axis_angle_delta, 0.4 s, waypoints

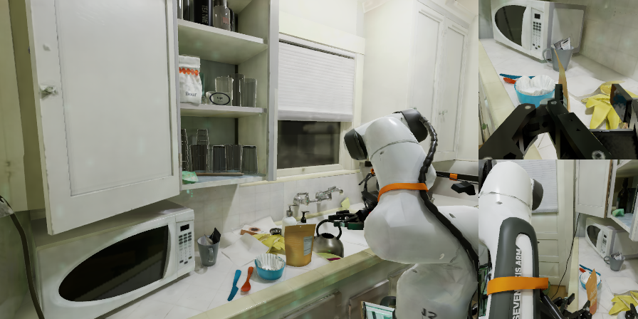R 189 -463 188, 92 39 -9, 40 -91 9, 53. Camera 179 560 541, 39 -91 -10, -92 -39 0

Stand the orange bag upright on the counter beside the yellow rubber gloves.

position: 0.2 0.4 -0.2; rotation: 0.30 -0.15 0.94 1.7; gripper: 5.3
